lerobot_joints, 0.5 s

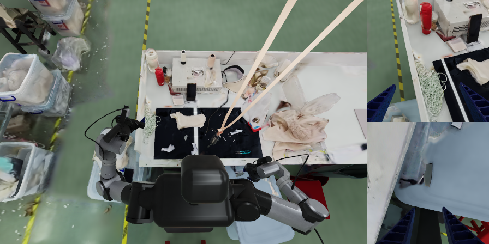R joints 44 -80 -8 -125 -71 55 -10, 100 -409 4, -2 5 -100, -89 -45 -1, 45. L joints -14 47 29 -131 59 87 83, 439 323 280, 78 -21 -59, -25 -97 1, 103. Camera 65 49 1215, 34 -2 -94, -1 -100 1
{"right_j1.pos": 44.2, "right_j2.pos": -80.0, "right_j3.pos": -7.9, "right_j4.pos": -124.7, "right_j5.pos": -71.4, "right_j6.pos": 55.4, "right_j7.pos": -10.1, "right_grip.pos": 44, "left_j1.pos": -13.5, "left_j2.pos": 46.7, "left_j3.pos": 28.9, "left_j4.pos": -130.6, "left_j5.pos": 58.6, "left_j6.pos": 87.3, "left_j7.pos": 83.1, "left_grip.pos": 100}

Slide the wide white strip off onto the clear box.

{"right_j1.pos": 43.2, "right_j2.pos": -79.9, "right_j3.pos": -10.6, "right_j4.pos": -125.7, "right_j5.pos": -76.4, "right_j6.pos": 58.0, "right_j7.pos": -6.3, "right_grip.pos": 50, "left_j1.pos": -13.5, "left_j2.pos": 46.7, "left_j3.pos": 28.9, "left_j4.pos": -130.6, "left_j5.pos": 58.6, "left_j6.pos": 87.3, "left_j7.pos": 83.1, "left_grip.pos": 100}
